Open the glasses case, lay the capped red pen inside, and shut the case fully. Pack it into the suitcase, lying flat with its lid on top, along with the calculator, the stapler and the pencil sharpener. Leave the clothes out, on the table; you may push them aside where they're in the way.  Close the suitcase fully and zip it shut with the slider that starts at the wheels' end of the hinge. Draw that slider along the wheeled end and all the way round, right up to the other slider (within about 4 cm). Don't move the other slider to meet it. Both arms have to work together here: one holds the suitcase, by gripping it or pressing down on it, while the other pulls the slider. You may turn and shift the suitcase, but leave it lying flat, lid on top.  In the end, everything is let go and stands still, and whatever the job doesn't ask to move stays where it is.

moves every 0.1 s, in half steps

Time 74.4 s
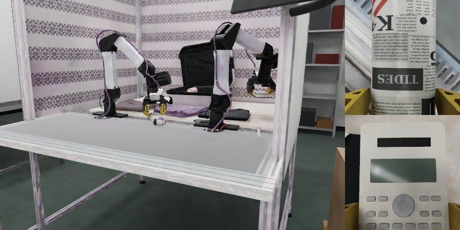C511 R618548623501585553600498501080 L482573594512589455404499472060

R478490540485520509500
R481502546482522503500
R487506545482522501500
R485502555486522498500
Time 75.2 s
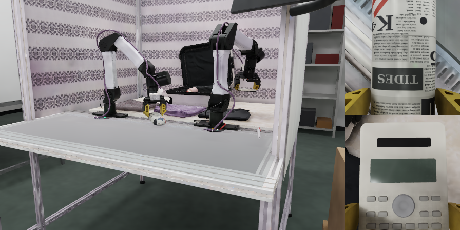C511 R603545639500590544600503494080 L482573594512589455404499472060

R499508557492526491500
R494502564498526488500
R491500568500528486500
R494500564500526486500
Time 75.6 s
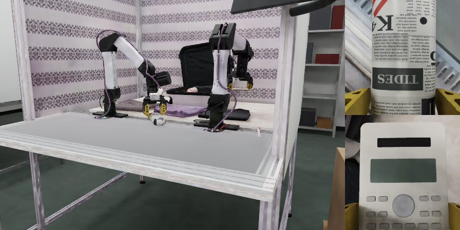C511 R596545647503591541599502489080 L482573594512589455404499472060

R489496569504526487500
R489494569506528485500
R494496562506526485500
R485492567510526486500
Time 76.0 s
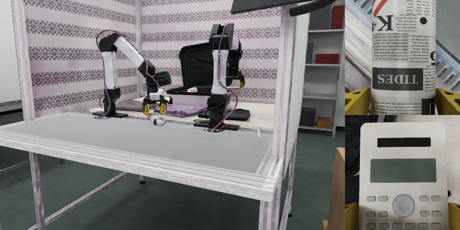C511 R588544654506591542599501485080 L482573594512589455404499472060

R481490570512528486500
R488492565512526486500
R481488568514526488500
R475486569516528487500
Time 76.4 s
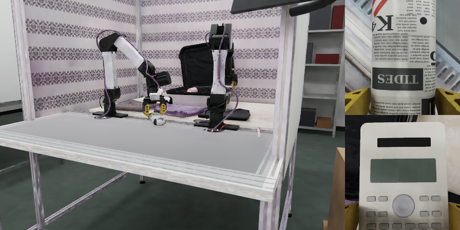C511 R579543660509590543598500480080 L482573594512589455404499472060

R482486564514526488500
R475484567518526489500
R473484571519528491500
R480488566518526489500
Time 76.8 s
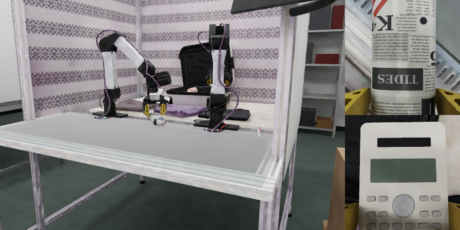C511 R570541666510588546597501476080 L482573594512589455404499472060

R481490582519524491500
R489492593519526491500
R499492589516524489500
R506498596514522490500
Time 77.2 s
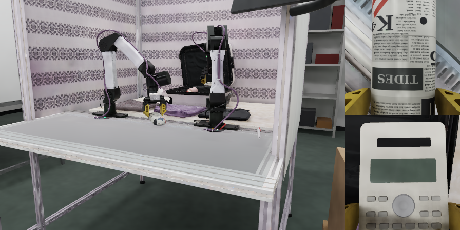C511 R564540675512587548596502473080 L482573594512589455404499472060

R515504601513520490500
R521506592511518490500
R523516589507516491500
R523522591504514489500
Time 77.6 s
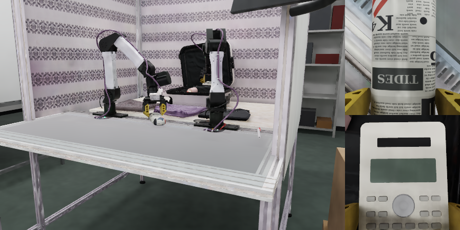C511 R564540688513585550595503470080 L482573594512589455404499472060

R524520583502514489500
R524544573500514490500
R526564561496514490500
R525562553496514490500
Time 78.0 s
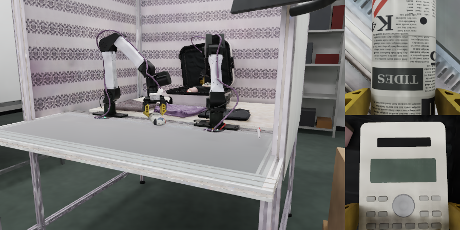C511 R564545698513586550595503470080 L482573594512589455404499472060

R525578540496512490500
R525586530497512492500
R525574526501512492500
R525586526501512492500
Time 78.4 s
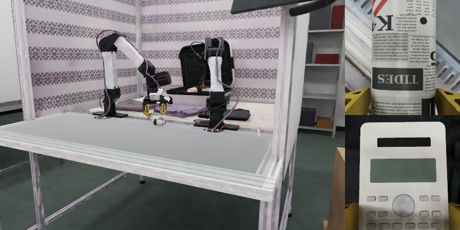C511 R564553700513588547595502470080 L482573594512589455404499472060

R522592523501512492500
R522592523501512492500
R522582521501512494500
R522570521503512493500
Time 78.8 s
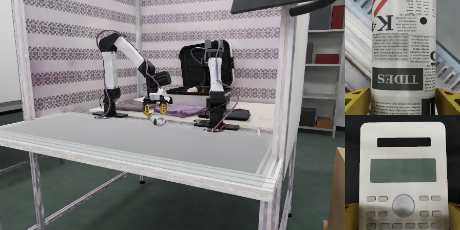C511 R564562701512589544595502470080 L482573594512589455404499472060

R522562521505512493500
R519558519505512493500
R519558517505512493500
R519560515503510493500
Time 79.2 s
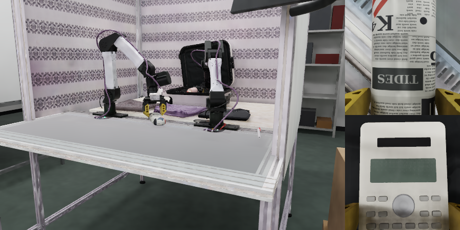C511 R564565701512588545595502470080 L482573594512589455404499472060

R520560513503510491500
R520560513503510491500
R520554513503510491500
R520548513503510493500
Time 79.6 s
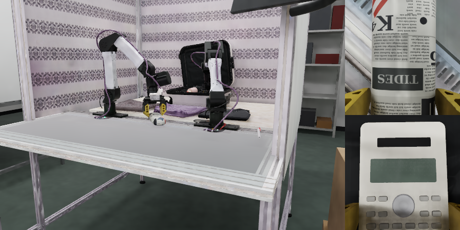C511 R564567702512588546595502470080 L482573594512589455404499472060

R520542513503510491500
R520540511501510492500
R520542509501510492500
R520542509501510492500
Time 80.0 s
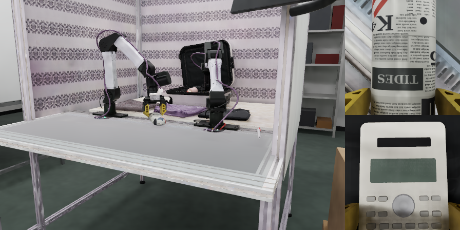C511 R564569702513588546595502469080 L482573594512589455404499472060

R519536507501510494500
R517520505503510493500
R512508502501508496500
R508506499
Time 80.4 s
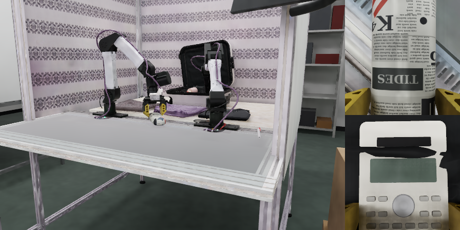C511 R566572703517587546594500466080 L482573594512589455404499472060

R504504497
R502502498
hold
hold
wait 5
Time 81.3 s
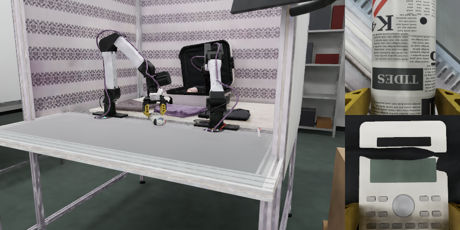C511 R567572703518587546594500465080 L482573594512589455404499472060

hold
R499502496
R499502496
R499502496498498500514
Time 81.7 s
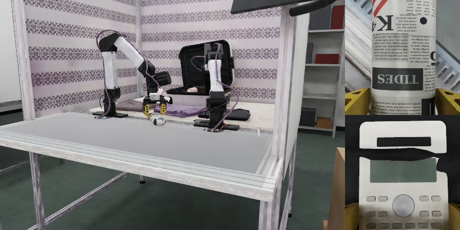C511 R567572704518587546594500465082 L482573594512589455404499472060

R499502496498498500512
R499502496498498500507
hold
R499502496
hold
R496478488 L493482497500494500500
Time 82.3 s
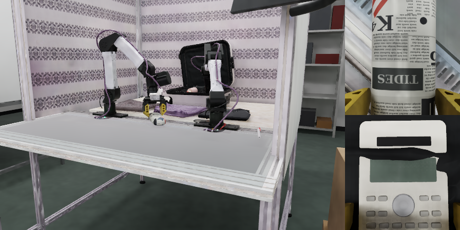C511 R567572704518587546594499465091 L482573594512589455404499472060

R492456479 L487464494500490500500
R489428471502500500500 L478460489500484500500
R486402462506500499500 L474466488500480500500
R481376461510500498500 L470480489500478502500
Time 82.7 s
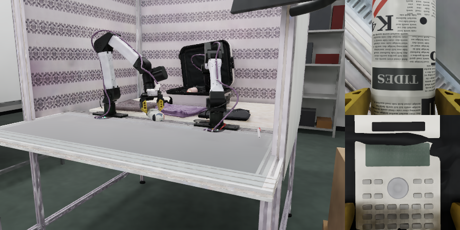C511 R567570699518589542594498465091 L479567591516588456406501467060

R486380476516500497500 L477492496501480504500
R485376480518500497500 L479496495501478504500
R480382475516500497500 L481494493500474500500
R476378467515500495500 L476494488498472498500
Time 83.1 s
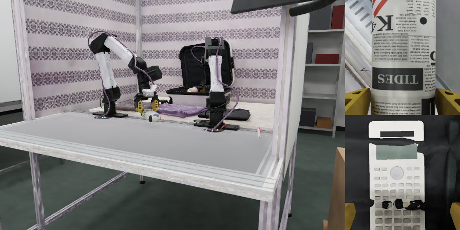C511 R566558695518588543594498465091 L473568590516590459409498459060

R478388475515500495500 L488492490497476496500
R478386467518498497500 L496490487497474494500
R480388455518496497500 L497490484497474494500
R478384443516494497500 L491490481497472492500
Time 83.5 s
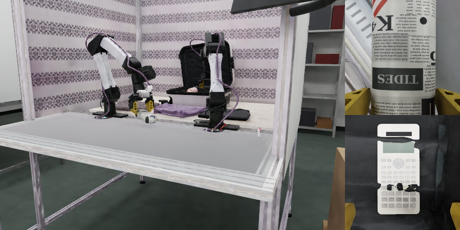C511 R564548691518587545594498466091 L468568589518591462412497452060

R478400453516494497500 L501486484494476491500
R477414445514490498500 L506486485494474489500
R476432431512488498500 L505486483494472489500
R476438415508484499500 L496486478494470489500
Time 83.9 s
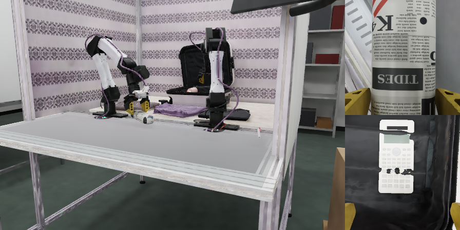C511 R563539680518587546595498468091 L462568587521591465418498443060

R475434437512484500500 L505484481494474489500
R472436440514482500500 L511488482494474489500
R468450430514478502500 L514494486494474489500
R468460414511476502500 L507498483494476489500
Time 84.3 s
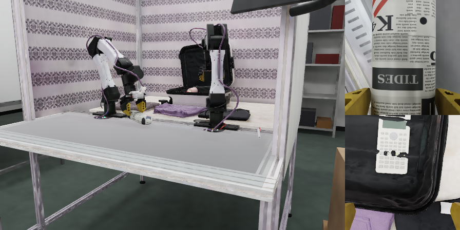C511 R562535668516587547596497473091 L459569586524592468423498437060

R469456434512478502500 L514494484492480487500
R470458438516478501500 L521492482492482487500
R469470432514478502500 L525492482490484486500
R468480416512476502500 L523496482491486485500
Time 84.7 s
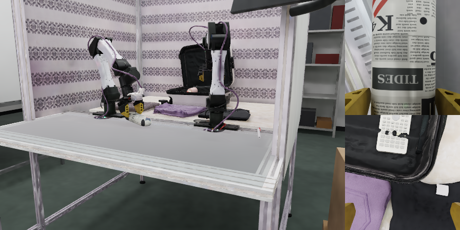C511 R560534656513587548598497480091 L457571585526592470427499432060

R470470442517480503500 L521496482492488487500
R470476440517478503500 L520500485492490489500
R469488434515476504500 L518504487494490489500
R469500420513474504500 L516508487494490491500
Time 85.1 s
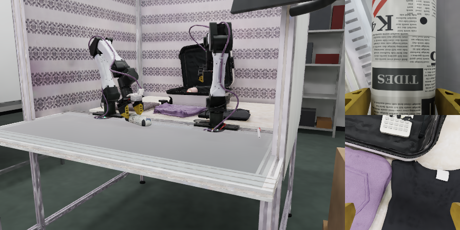C511 R559534644509587549599498486091 L457572584529591469429499430060

R470490442515478504500 L516506489496492490500
R469496444517478503500 L517504491497492492500
R468508440514476502500 L517502493499494492500
R464522429512474502500 L517502493499494494500
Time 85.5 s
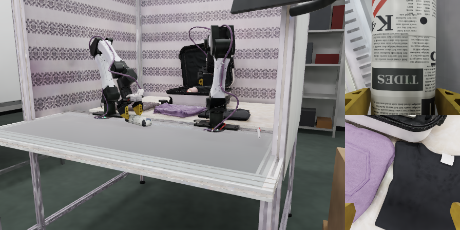C511 R556538633505586550600498494091 L457572583530590469430499429060

R470506450515478504500 L517502495499496494500
R456506457513476504500 L517502495499496494500
R440512457509474507500 L513500496499496494500
R428522447505470507500 L512500498
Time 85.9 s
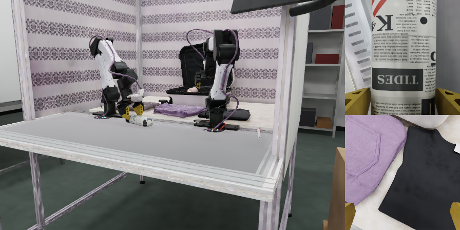C511 R551541625499586551600498505091 L458573583532590469431499428060

R445514458505480507500 L508498499
R442508465504484510500 L506500499
R432508469500486510500
R419512463498484511500
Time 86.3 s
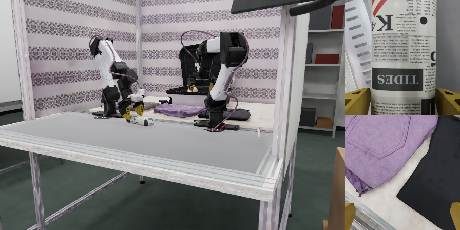C511 R540544618489588547598501520091 L459572583533589469431500427060

R441508471499492508500
R448508466499494504500
R449510460498494502500
R435512450496488503500
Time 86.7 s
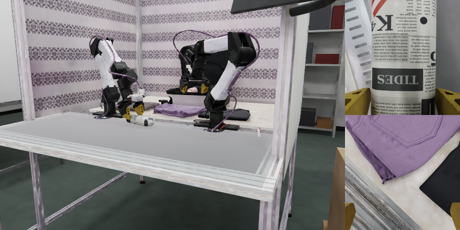C511 R529546611484590541595504530091 L459572583533589469431500427060

R455508463
R463508459500498502500
R462508452502496500500
R451508437502488500500
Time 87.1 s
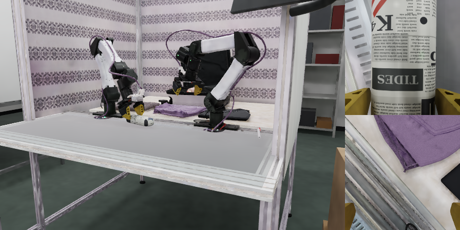C511 R520547603481591536592503540091 L459572583533589469431500427060

R466508453
R474506454504496501500
R475504447506494501500
R468504430508488501500
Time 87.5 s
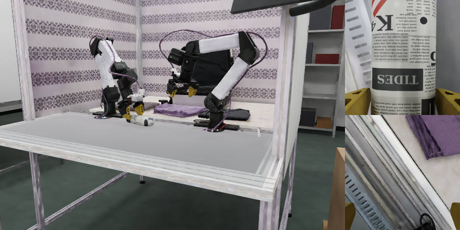C511 R513548592480592533587501550091 L459572583533589469431500427060

R479504449508494501500
R475506458513498506500
R463508461520498509500
R447510450524490512500
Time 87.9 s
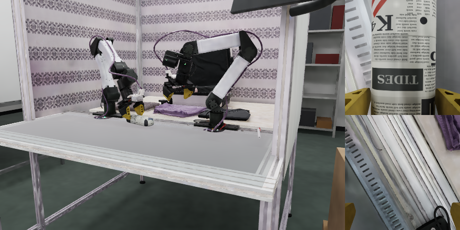C511 R508550582478591534581497559091 L459572583533589469431500427060

R456508469521496515500
R444506481524502522500
R432508483527500528500
R419508475530494532500
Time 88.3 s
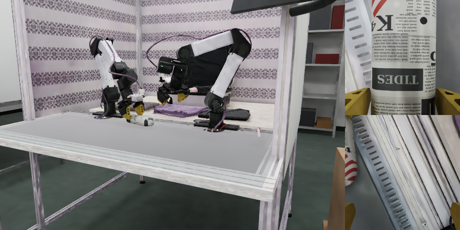C511 R501554576476588542576491564091 L459572583533589469431500427060

R415510465531494538500
R416504459530494544500
R422502458526494546500
R432502455524494549500
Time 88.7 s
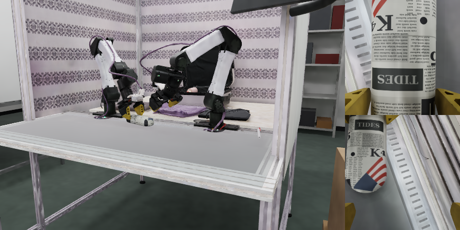C511 R492558569465580549571488569091 L459572583533589469431500427060

R440500453520496549500
R448498454518496548500
R461490470513500542500
R469496487511502541500
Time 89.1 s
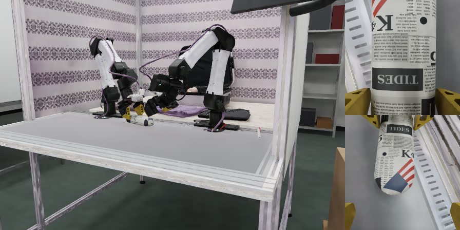C511 R485562561451569554568491573091 L459572583533589469431500427060

R477502498512504537500
R482508501511504533500
R484504499509502531500
R483496497507502531500
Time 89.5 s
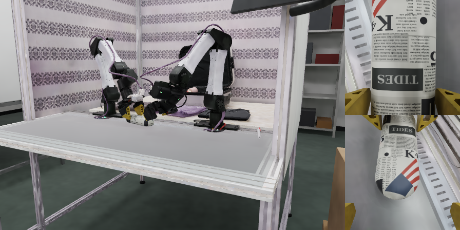C511 R484566561447562558569492572091 L459572583533589469431500427060

R485494496507502529500
R485496496507502527500
R488498498507502527500
R490496500506502525500
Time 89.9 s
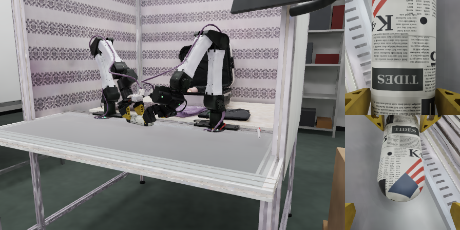C511 R483569561444557560569493572091 L459572583533589469431500427060

R492488499504500524500
R493482497501500520500
R495480497501500518500
R496480499503500516500
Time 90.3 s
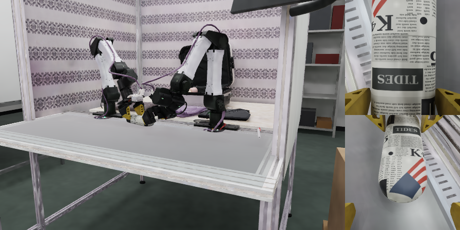C511 R482569561442555560569494572091 L459572583533589469431500427060

R496480499503502516500
R498482500502502514500
R498486500500502510500
R500490500499502506500
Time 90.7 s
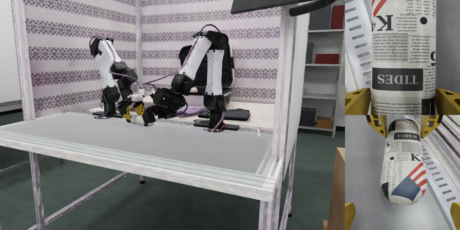C511 R482568561440551561570496572091 L459572583533589469431500427060

R500492500
R500496498
R500498500
hold
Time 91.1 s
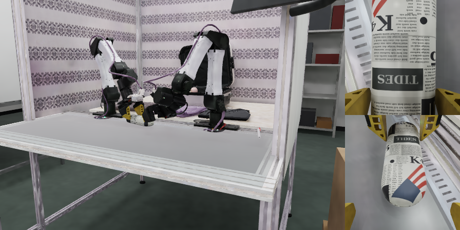C511 R482567561439550561570498571091 L459572583533589469431500427060

hold
hold
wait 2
R490518512498498498495
R479530520498498500495
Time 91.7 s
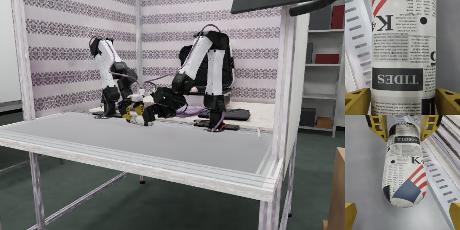C511 R481567562438550561570499571088 L459572583533589469431500427060

R477536522500498498490
R473538519499496496490
R474538512497494496490
R478536512497494494495
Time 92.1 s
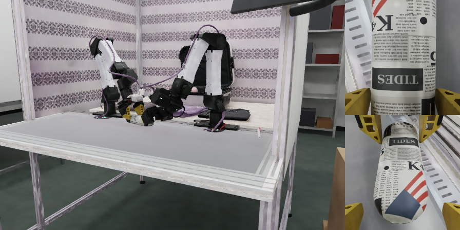C511 R479570565439549562571499571076 L459572583533589469431500427060

R481534509497494494500
R484528503497494494500
R486528502499494494500
R487528506499496494500
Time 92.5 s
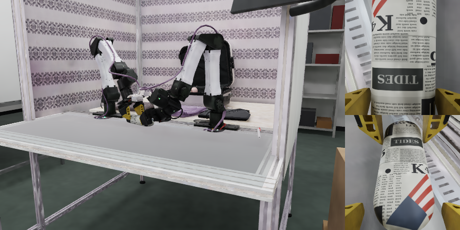C511 R476572566438549561570500571074 L459572583533589469431500427060

R487532510499496494500
R487532510499496494500
R491528506499496494500
R494522501497496494500
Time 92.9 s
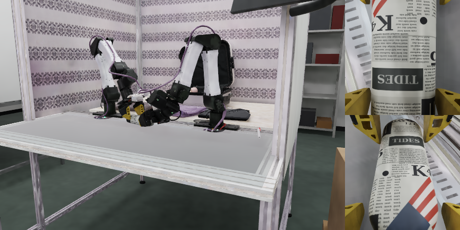C511 R475574568438548562571500571074 L459572583533589469431500427060

R496520501497496494500
R498520500497496494500
R498520502497496494500
R498520502499496492500
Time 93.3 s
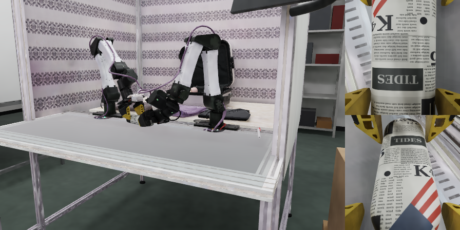C511 R475574568438549561570500571074 L459572583533589469431500427060

R500518502499496494500
R500512498
R500506498
hold
